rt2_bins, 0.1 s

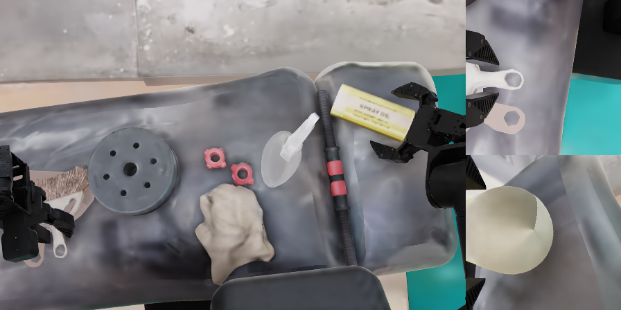R 416 -306 -3, 45 38 -81, -84 48 -24, 108. L 248 388 18, -26 -11 -96, -14 99 -7, 38. Camera 147 43 1085, 20 -2 -98, -12 -99 0

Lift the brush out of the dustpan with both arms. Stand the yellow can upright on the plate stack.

0 128 128 128 128 128 128 94 128 128 128 128 127 128 255
